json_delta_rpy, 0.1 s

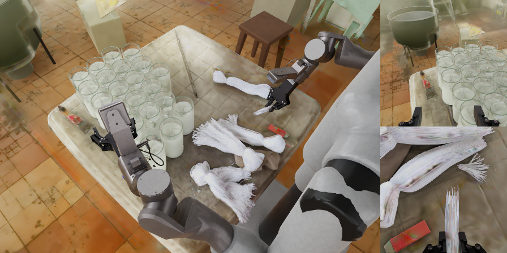R 285 -197 76, 16 47 -87, 94 -34 -1, 16. L 470 338 318, 93 -24 -28, -26 -97 -3, 70. Camera 66 468 857, 40 -41 -82, -72 -70 0

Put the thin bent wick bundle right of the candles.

{"right": {"position": {"x": -1.1, "y": -0.6, "z": -1.4}, "grip": 0.00}}
